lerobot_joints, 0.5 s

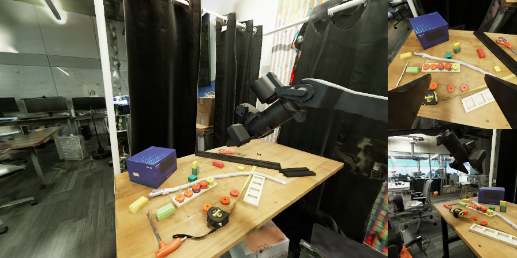R joints -1 81 96 -57 -2 -1, 379 -3 262, 74 1 -67, 1 -100 -1, 86. Camera 97 392 429, 78 -58 -25, -60 -80 -3
{"j1.pos": -1.5, "j2.pos": 81.2, "j3.pos": 96.3, "j4.pos": -57.1, "j5.pos": -2.0, "j6.pos": -0.8, "grip.pos": 100}

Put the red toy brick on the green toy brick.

{"j1.pos": -12.8, "j2.pos": 108.2, "j3.pos": 108.6, "j4.pos": -46.4, "j5.pos": -12.9, "j6.pos": -12.9, "grip.pos": 100}
